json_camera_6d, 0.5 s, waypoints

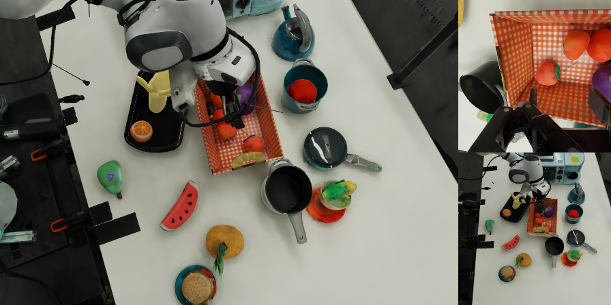R 18 -88 876, 25 51 83, -18 -81 55, 65. Camera 963, 0 -30 -95
{"arm": {"position": [0.018, -0.088, 0.876], "rotation": [-0.951, 0.284, 0.118, -0.175, -0.815, 0.552], "gripper": 0.065}}

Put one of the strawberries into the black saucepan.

{"arm": {"position": [0.027, -0.089, 0.879], "rotation": [-0.949, 0.290, 0.124, -0.172, -0.806, 0.566], "gripper": 0.065}}
